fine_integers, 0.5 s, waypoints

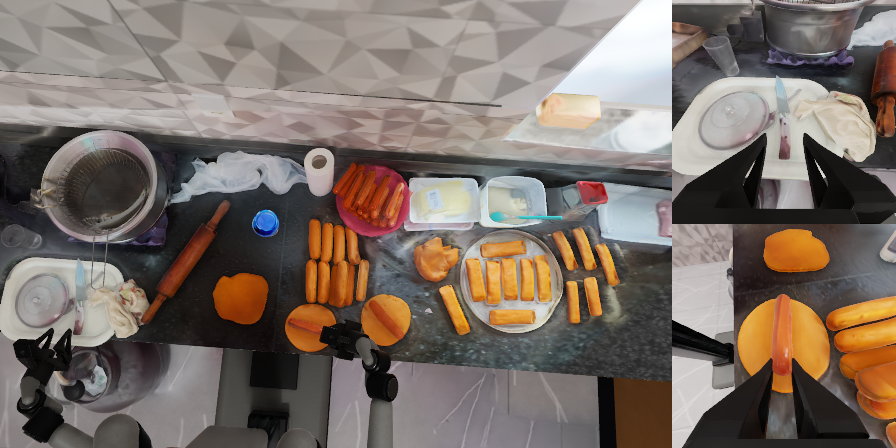R 282 -220 28, 15 73 -66, 98 -21 -1, 21. L 242 488 95, 85 2 -53, 2 -100 0, 44. Camera 347 -238 1289, 19 1 -98, 6 -100 0
28238,-22032,2783,-19261,-15444,-8599,2096,24230,48838,9507,-27388,-323,-15183,4419

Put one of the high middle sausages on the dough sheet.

28274,-22228,2507,-19275,-15504,-8691,3792,24243,48836,9509,-27389,-325,-15187,4542
